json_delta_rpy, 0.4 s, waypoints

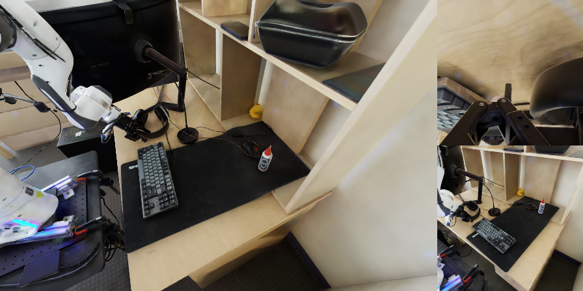R 454 226 19, 57 -30 -77, 47 88 1, 60. Camera 483 -543 672, 32 60 -74, 88 -47 0

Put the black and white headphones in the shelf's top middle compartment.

{"arm": {"position": {"x": 1.9, "y": 2.2, "z": -4.1}, "rotation": {"roll": 0.0, "pitch": 0.0, "yaw": -0.2}}}
